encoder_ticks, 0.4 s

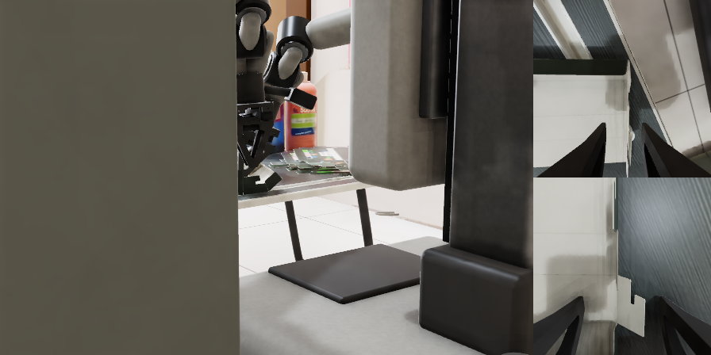R joints -37 28 -50 -81 3 43 -44, 516 -89 16, 15 32 -93, 93 -37 2, 59. L joints -64 17 -89 -92 4 43 -53, 375 -19 58, -7 -3 -100, -92 38 5, 27. Camera -611 626 247, 81 -56 -18, -57 -82 0
1632,2362,1483,1127,2084,2540,1549,59,1316,2240,1032,1001,2096,2537,1444,27

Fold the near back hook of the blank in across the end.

1631,2362,1482,1130,2084,2540,1544,60,1328,2210,1024,1023,2094,2554,1437,28
